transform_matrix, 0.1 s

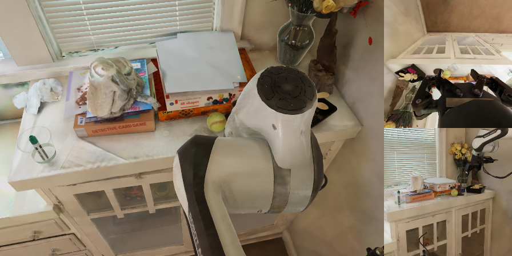R 534 -242 208, 36 -10 -93, 24 97 -1, 88. Camera 236 -7 757, 57 -26 -78, -42 -91 0
matrix: -0.900 0.241 0.362 0.534 0.219 0.970 -0.102 -0.242 -0.376 -0.013 -0.926 0.208; gripper: 0.088

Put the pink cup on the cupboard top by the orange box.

matrix: -0.879 0.281 0.386 0.550 0.257 0.960 -0.115 -0.257 -0.403 -0.002 -0.915 0.214
